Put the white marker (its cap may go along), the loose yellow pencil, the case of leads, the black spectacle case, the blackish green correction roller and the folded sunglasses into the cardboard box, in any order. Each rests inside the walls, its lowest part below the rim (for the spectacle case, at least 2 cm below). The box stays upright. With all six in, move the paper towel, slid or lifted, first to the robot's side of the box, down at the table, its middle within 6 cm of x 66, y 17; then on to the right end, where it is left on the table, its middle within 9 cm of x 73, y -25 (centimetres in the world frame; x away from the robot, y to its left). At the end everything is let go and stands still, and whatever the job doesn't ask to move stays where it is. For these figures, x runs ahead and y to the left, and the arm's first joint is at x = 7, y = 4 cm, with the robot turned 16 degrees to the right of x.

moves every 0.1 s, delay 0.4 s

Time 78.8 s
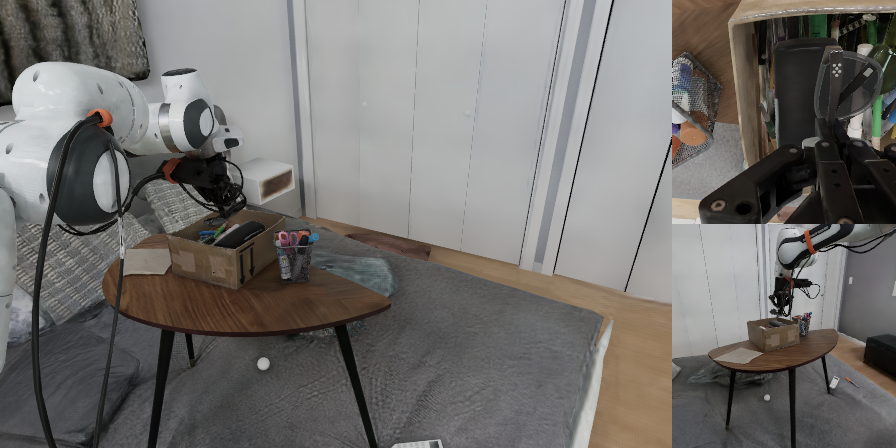C524 R436608511511596524410500544005e417539375

R497513515
R497513513
R497511511
R498508509
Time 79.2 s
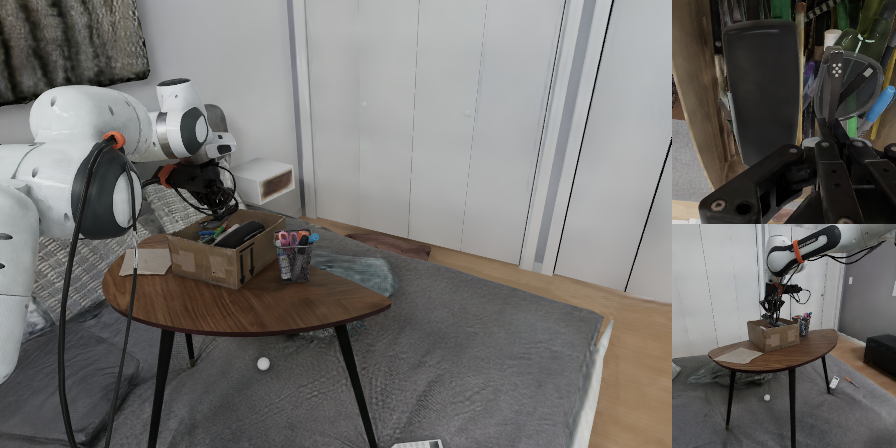C524 R430614520511596524410500544005e415547383

R498506507
R499505506
R499504505
R500505505
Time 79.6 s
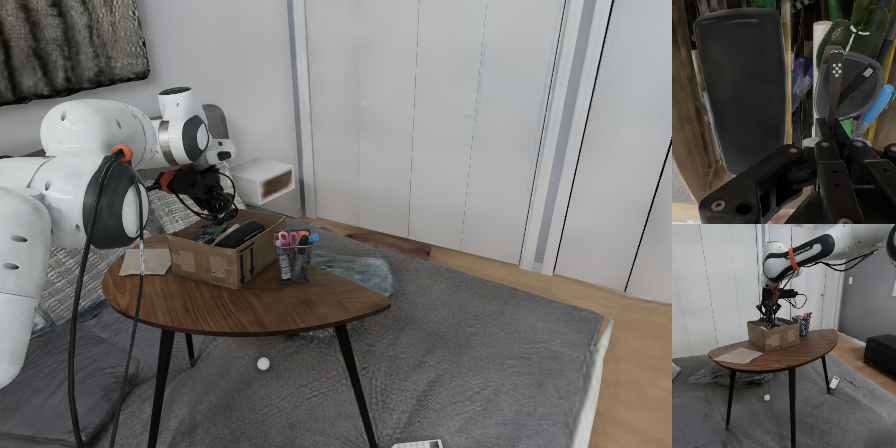C524 R428619523511596524410500544005e415552387

R501503503
R502501502
R502499500
R502498499
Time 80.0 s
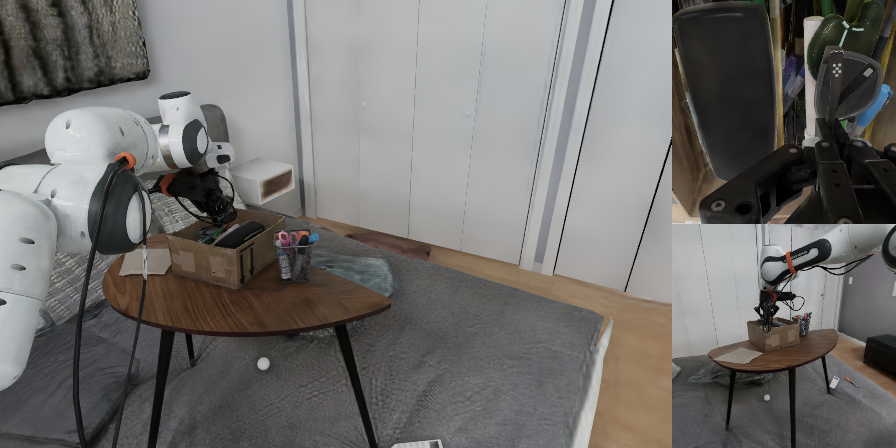C524 R427621526511596524410499544005e415555389

R502498498
R503498498
R502498498
hold
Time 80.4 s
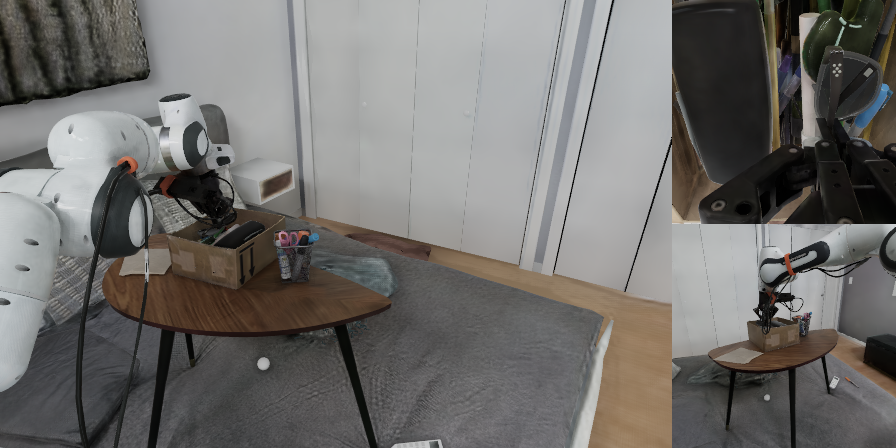C524 R427622527511596524410499544005e415557390

hold
hold
hold
R500501500500499501514
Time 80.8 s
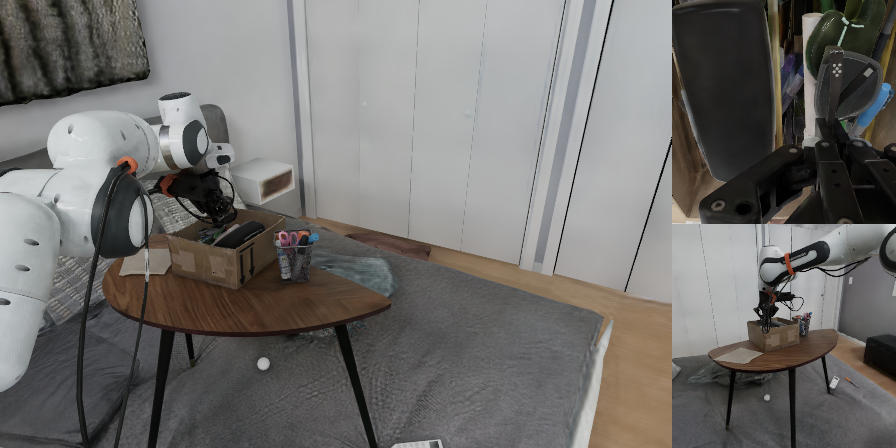C524 R427621526512597523410500544005e415557390

R500500500500499501513
R500498500500499501512
R500496500
R492485500
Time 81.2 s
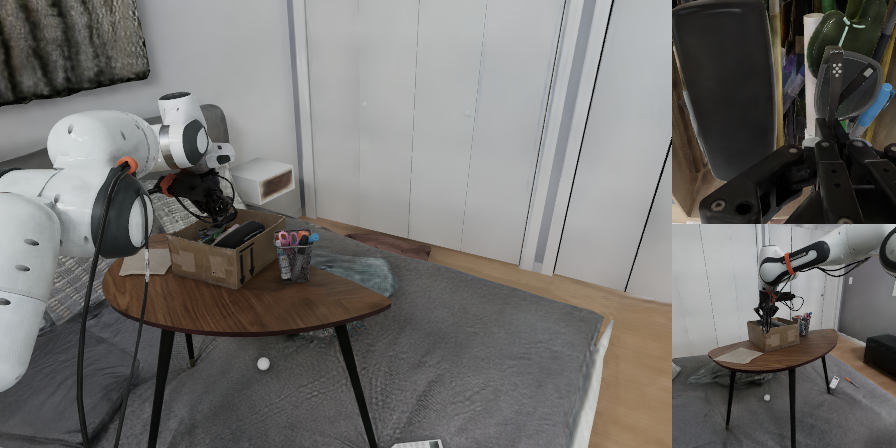C524 R427622526512597523410500544006e415557390

R484475499
R471472500500497500500
R462473500500495499500
R457478500500494499500
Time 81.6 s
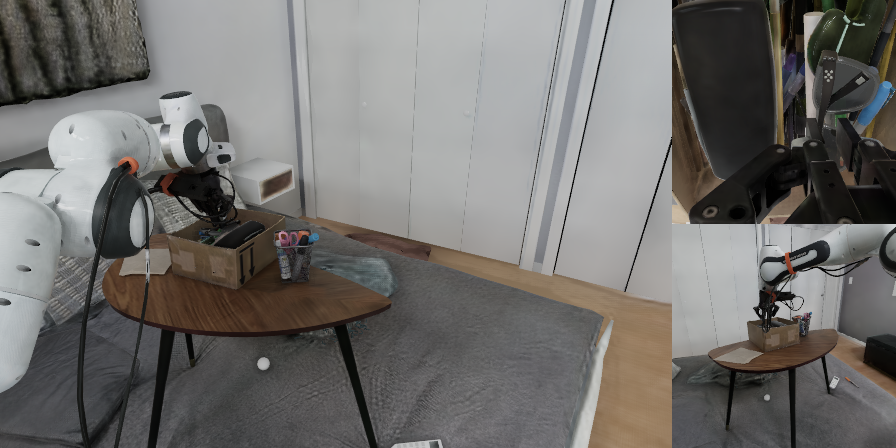C524 R427621526511597523410500544019e415557390

R455489500500492499484
R455498500500491499484
R456504500501490498488
R457512501501488498500
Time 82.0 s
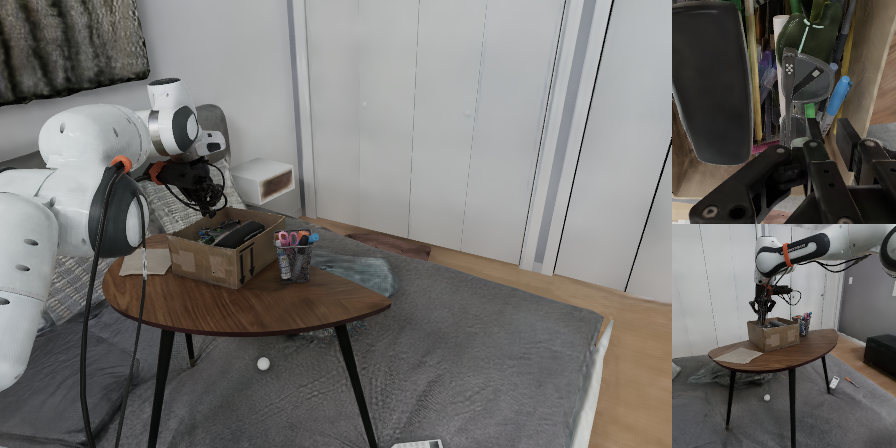C524 R420613527510597524409499541019e412557390

R457518502501487498500
R458522504502487499500
R461527505503487499500
R463531505503488499497
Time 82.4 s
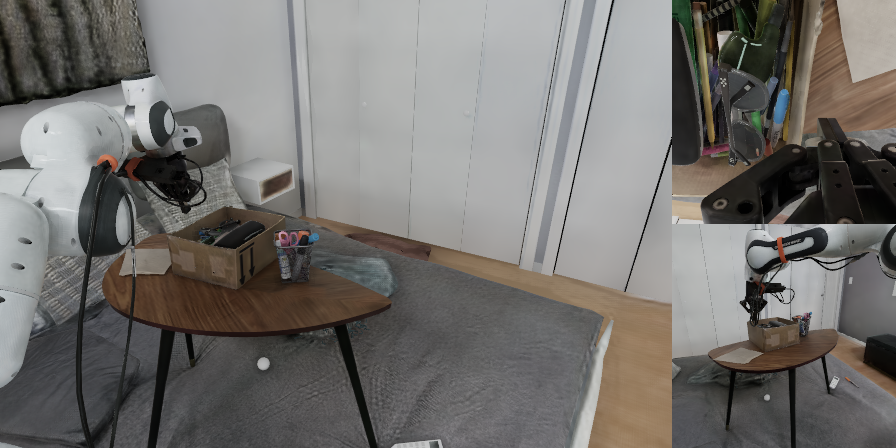C524 R405612527508597525406499534002e408557391

R465533504503488499497
R468536503503491499498
R471539503502493499500
R474539502502495499500
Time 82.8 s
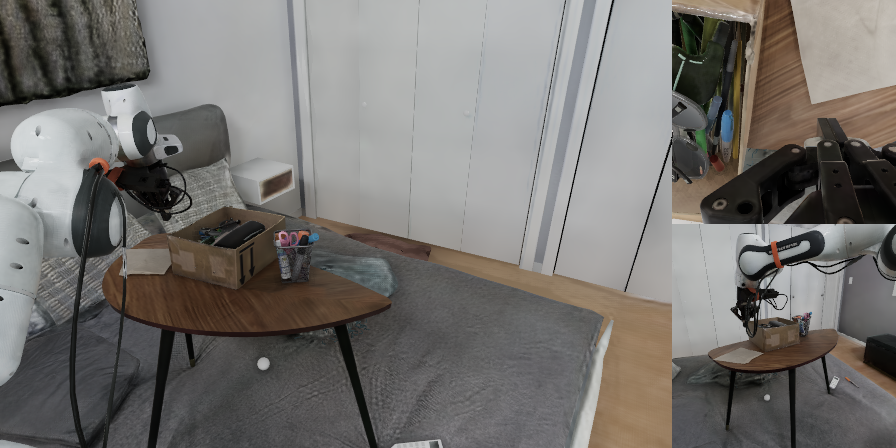C524 R392618528506597525403500524002e404558391

R482528502502497499500
R486525502503498500500
R490521502
R492521501
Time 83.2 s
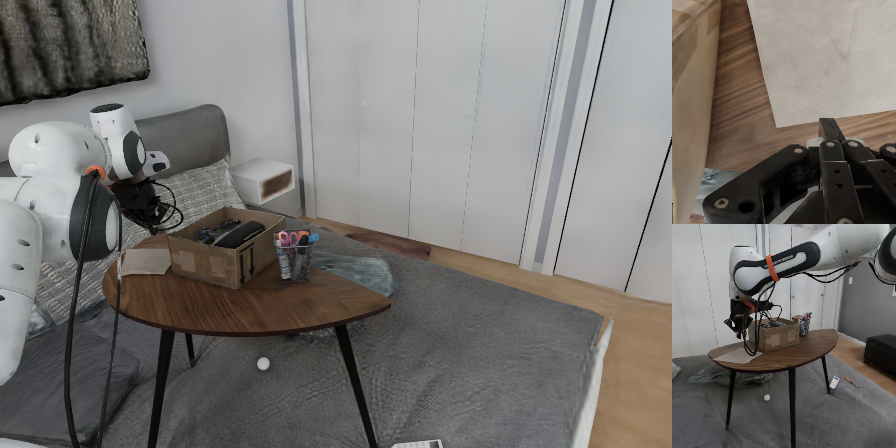C524 R383629528504596526401500517000e402560392

R492520501
R493517501
R493514501
R494512501
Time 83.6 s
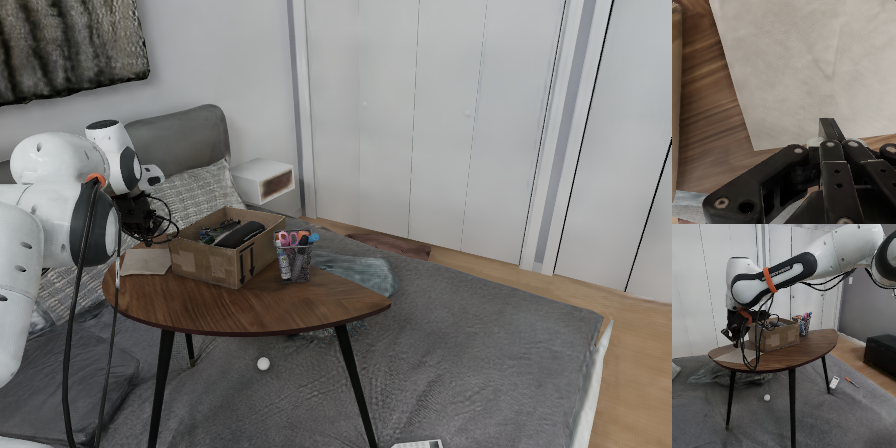C524 R378637529504596527401500514000e400563394

R495510501
R496510501
R496510501
R497509501
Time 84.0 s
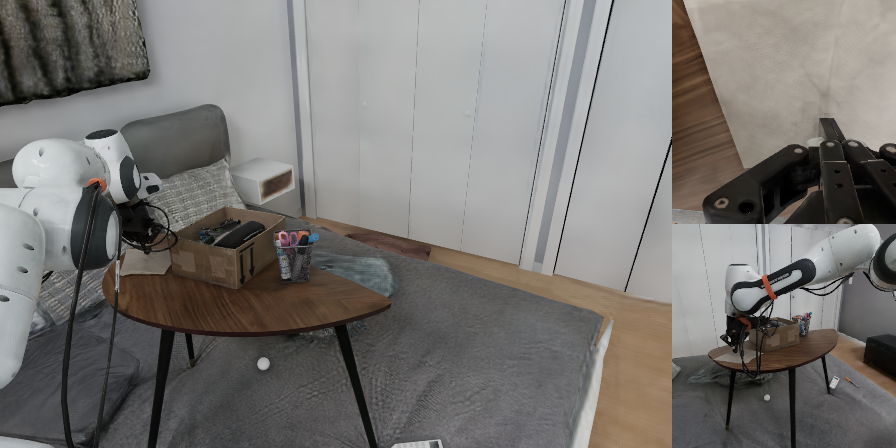C524 R376642529503596527401499514000e400565394

R498506501
R499505500
R499505500
R499505500
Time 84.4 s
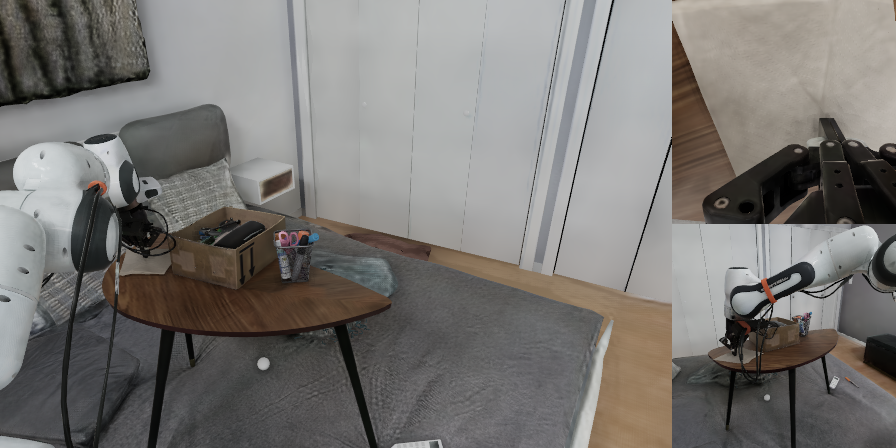C524 R375644529503596527401499514000e399566395

R499505499
R500505497
R500505495
R500505495
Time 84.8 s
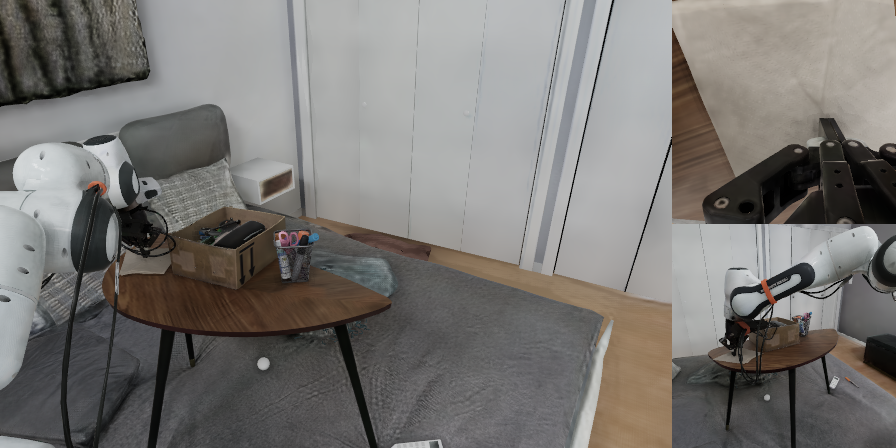C524 R375644530503596528401499514000e399566395

R500505495
R501505495
R501505495
R500505495
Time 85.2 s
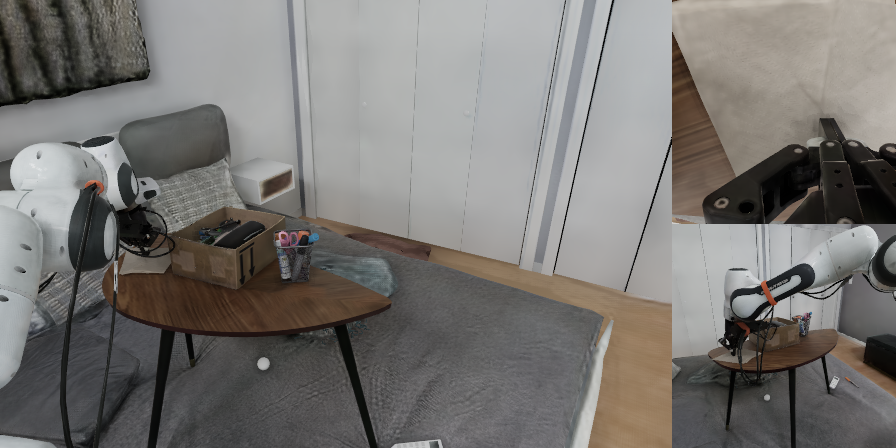C524 R375644530504595530401499514000e399565395

R500505495
R498505489
R495504482
R491504468
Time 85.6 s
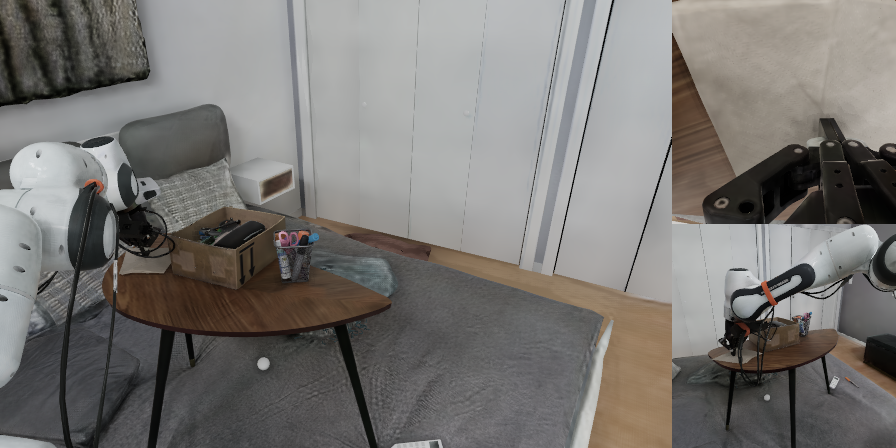C524 R375644530504595530401499514000e399565394

R487504454497500499500
R485504445496500499500
R487505438496500499500
R490505435495500500500
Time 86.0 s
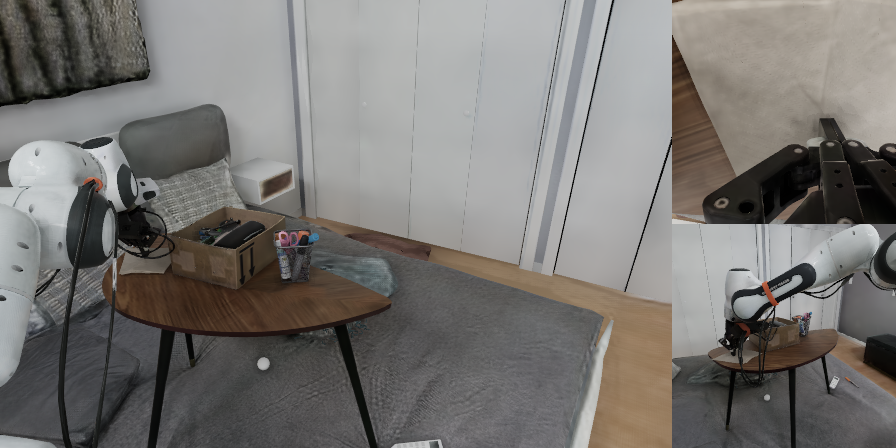C524 R374644529504595531401499514000e399563393

R494504434495500500500
R499504433494500500500
R501504432493500501500
R503504434493500502500
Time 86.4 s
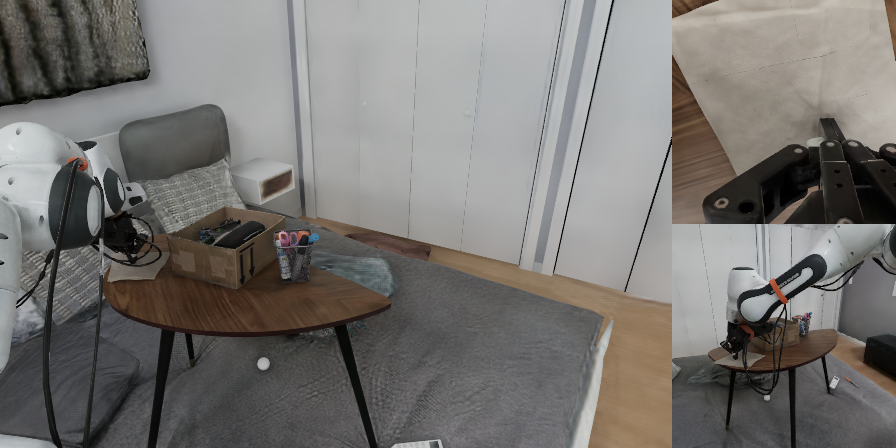C524 R369644519504595531401499514000e398553387

R511504436492500503500
R517504439492500503500
R522504442491500504500
R529504448492499504500
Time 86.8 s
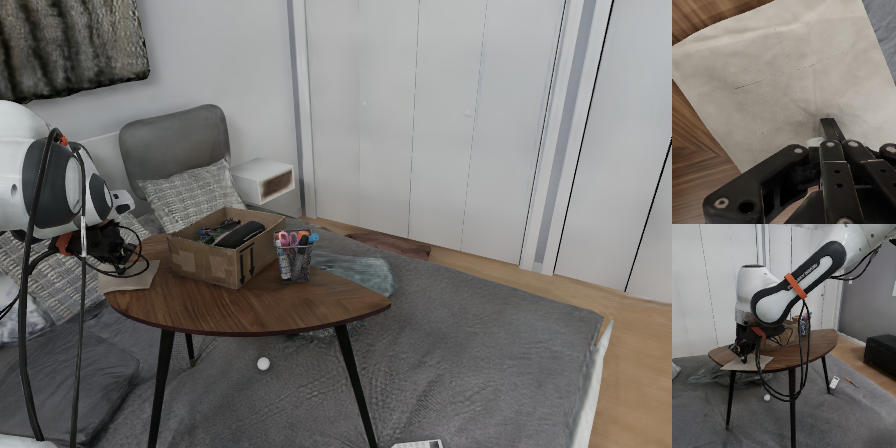C524 R368644504504596528401500514000e399542379

R534503454492498504500
R535503460493498503500
R526503469494497503500
R522503476495497503500
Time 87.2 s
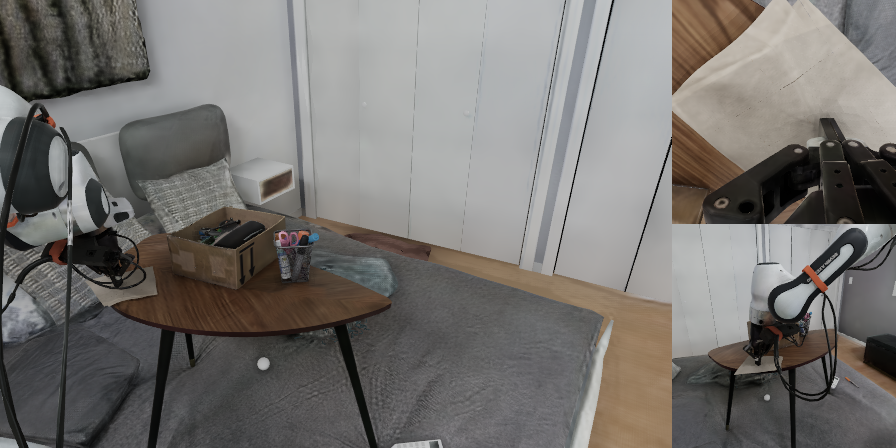C524 R373644490503597524401499516000e402534370

R519502481496497502500
R518502484496497502500
R516501487497497502500
R514501489497497502500
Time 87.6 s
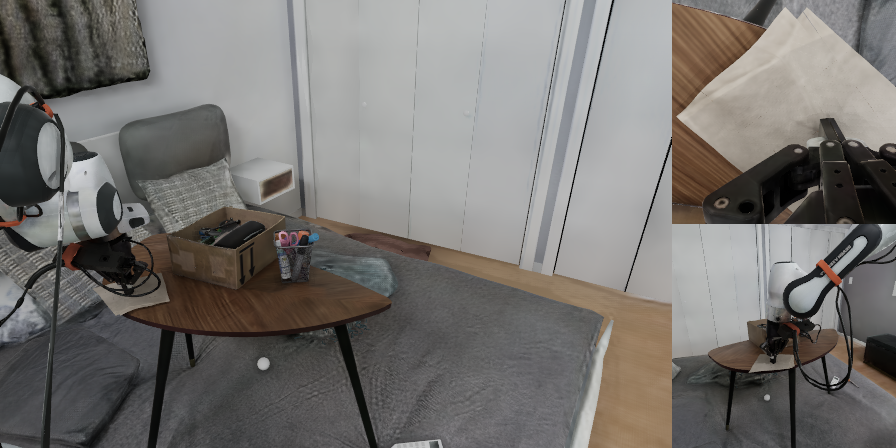C524 R383645481502598519402498517000e405530364

R511501490497497502500
R510501492497497502500
R509501492497497502500
R509500493497498502500
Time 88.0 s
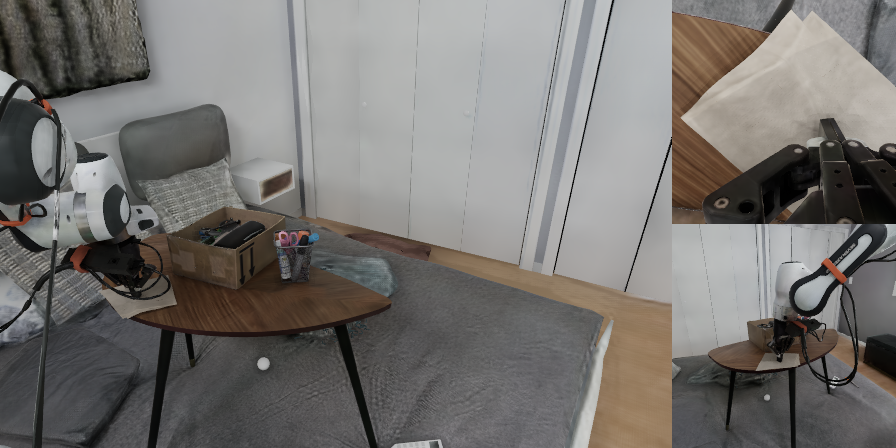C524 R389645478502598518401498517000e406528361

R509500493497498502500
R506500494498497502500
R504500495498497502500
R501500496498497502500
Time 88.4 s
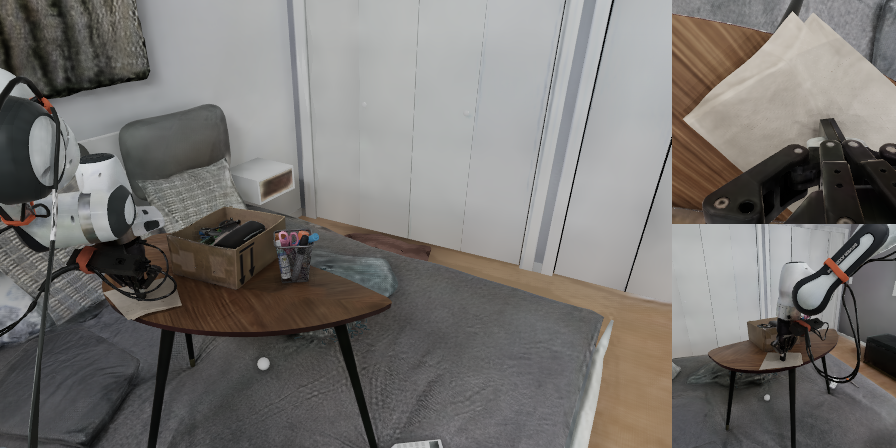C524 R392645476501598518401498517000e407528360

R500500496498497502500
R500500497498497503500
R500500497498498503500
R499500497498498502500
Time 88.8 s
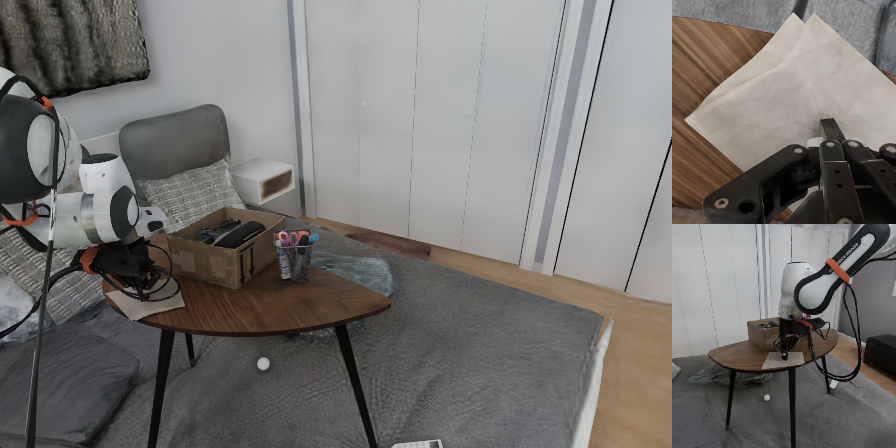C524 R394645475502598517401499517000e408527359

R499500497
R499500498
R499500498
R498500498
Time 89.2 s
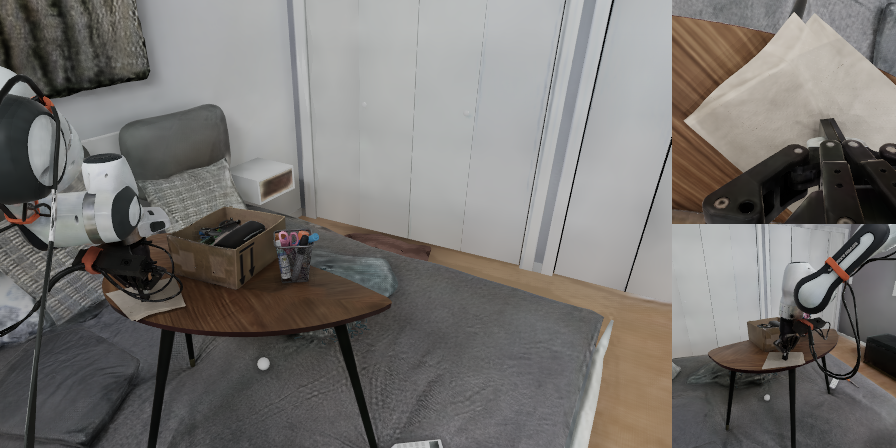C524 R394645475500599517401497516000e408527359

R498500498
R498500498
R498500498
R498500499
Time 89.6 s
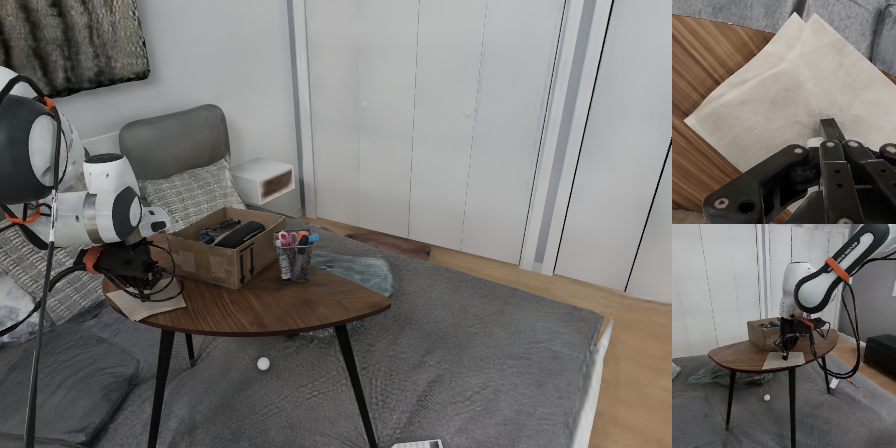C524 R394645475499599517401497515000e408527359

hold
hold
hold
hold
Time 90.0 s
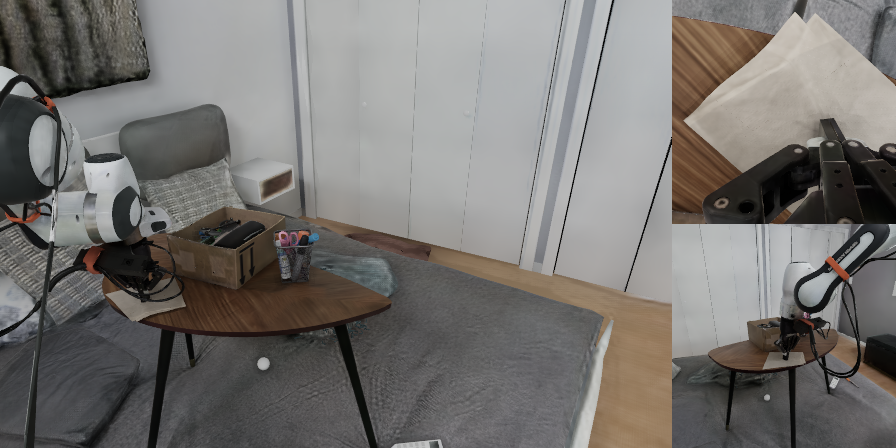C524 R394645475499599516401497515000e408527359

R498502501
R498504501
R510504492
R523504483498500501500
R530504477
R540504472497500500500
R543504470496500500500
R544504469496500500500
